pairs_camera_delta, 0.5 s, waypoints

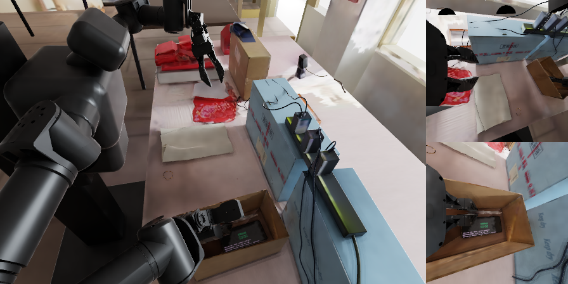R 46 272 746, 42 27 87, 28 87 -40, 10. L 11 -255 946, 36 82 45, -93 27 25, 43. Camera 788, 0 -69 -72

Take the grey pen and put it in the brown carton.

R: position x=-1 y=+13 z=+13 rotation rx=+0.0 ry=-0.3 rz=+0.1 grip=+15 | L: position x=+0 y=+0 z=+0 grip=+1
